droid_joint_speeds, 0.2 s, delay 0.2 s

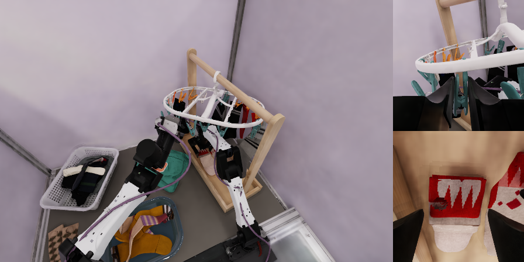R joints -1 142 133 -68 -1 -9, 504 -318 47, 21 2 -98, 13 -99 1, 85. L joints -52 115 117 17 -9 16, 410 -155 468, 70 -64 32, -61 -77 -20, 17. Camera -59 -41 916, 63 -26 -73, -38 -92 0

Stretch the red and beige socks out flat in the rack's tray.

[0.00, 0.04, 0.06, -0.03, -0.02, -0.03, 0.00, 0.00, 0.00, 0.00, 0.00, 0.00, 0.00, 0.86]
